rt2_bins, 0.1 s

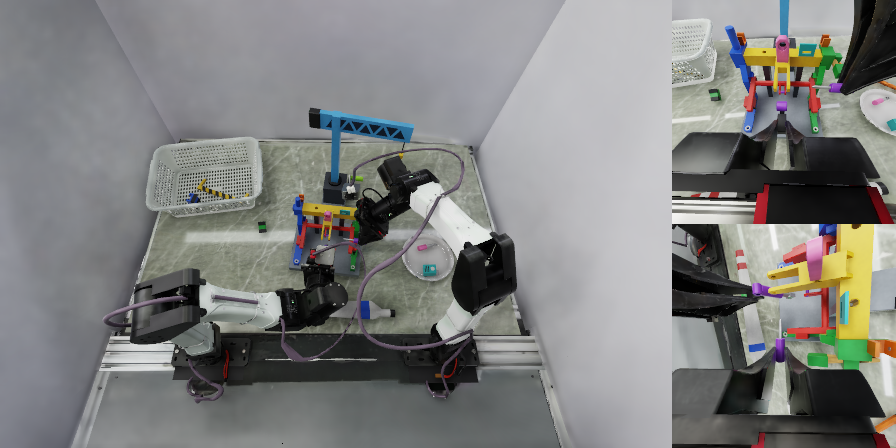R 269 -90 159, -12 69 -71, 93 -17 -33, 14. L 217 11 133, 97 -11 -20, -11 -99 2, 14. Camera -150 -2 952, 50 -2 -86, 0 -100 2

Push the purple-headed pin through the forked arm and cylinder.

0 128 128 128 128 129 128 255 128 128 128 128 128 128 255
